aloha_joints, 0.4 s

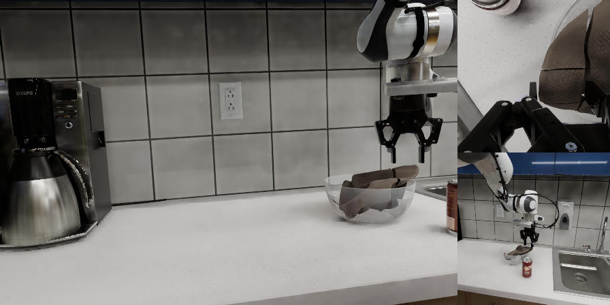R joints -15 31 -2 -92 2 123 7, 653 -201 135, -2 1 -100, 45 89 0, 55. Camera 5 340 244, 98 -17 -10, -18 -98 -5
[-0.265, 0.548, -0.041, -1.611, 0.032, 2.141, 0.114, 0.63]

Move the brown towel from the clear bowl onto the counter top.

[-0.260, 0.565, -0.042, -1.651, 0.027, 2.221, 0.115, 0.63]
